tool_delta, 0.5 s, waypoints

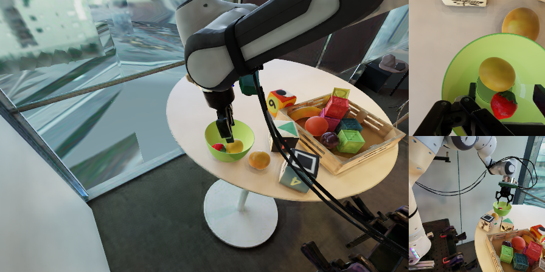R 81 412 422, 31 95 -6, -12 -2 -99, 70. Camera 509, 0 71 70, 100 -1 0

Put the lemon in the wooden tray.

R495499568502499503499
